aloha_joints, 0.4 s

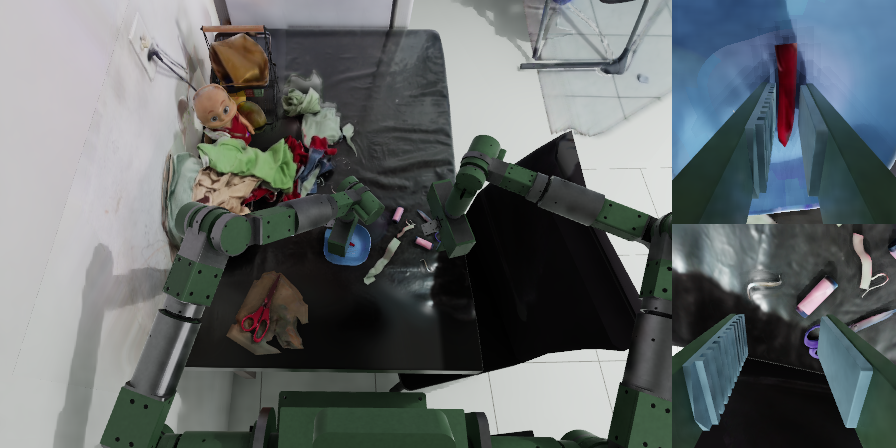R joints 16 73 -10 -82 105 87 -42, 474 -187 127, 1 0 -100, 97 25 1, 41. L joints 161 -109 -123 -61 -147 53 -121, 512 35 21, 0 0 -100, 95 -31 0, 13. Camera 48 49 1105, 43 1 -90, 2 -100 0
[2.817, -1.902, -2.147, -1.070, -2.574, 0.922, -2.114, 0.16, 0.278, 1.267, -0.173, -1.431, 1.839, 1.523, -0.727, 0.48]

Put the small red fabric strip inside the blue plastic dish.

[2.791, -1.893, -2.162, -1.077, -2.580, 0.945, -2.109, 0.21, 0.278, 1.267, -0.173, -1.431, 1.839, 1.523, -0.727, 0.48]
